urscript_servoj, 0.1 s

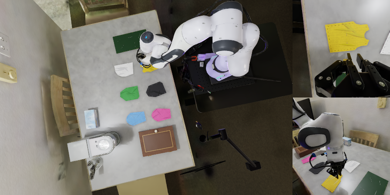R joints -11 17 -10 -136 6 153 61, 469 -187 76, 0 0 -100, 100 2 0, 22. Camera 574 223 1414, -2 -10 -99, -97 23 0
servoj([-0.1999, 0.2999, -0.1704, -2.3799, 0.1129, 2.6723, 1.0658])
rq_move(191)

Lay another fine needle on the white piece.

servoj([-0.2843, 0.4365, -0.1951, -2.1482, 0.1533, 2.5697, 1.0438])
rq_move(192)
